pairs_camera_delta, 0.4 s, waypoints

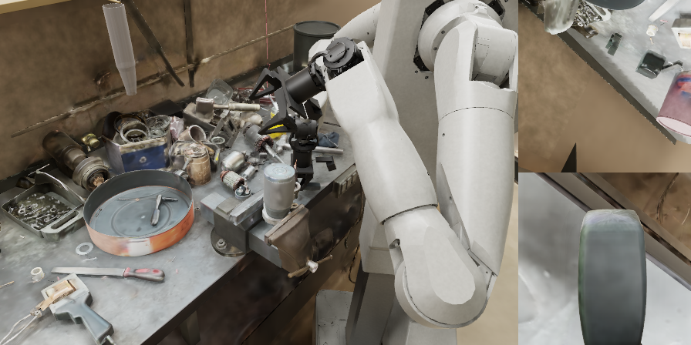R 131 43 1277, 1 81 59, -4 59 -81, 17. L -1 -127 860, -79 42 45, 21 87 -45, 89. Camera 833, 0 -81 -59

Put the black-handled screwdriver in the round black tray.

R: position x=-37 y=-71 z=-58 rotation rx=+0.3 ry=+0.8 rz=+1.7 grip=-17
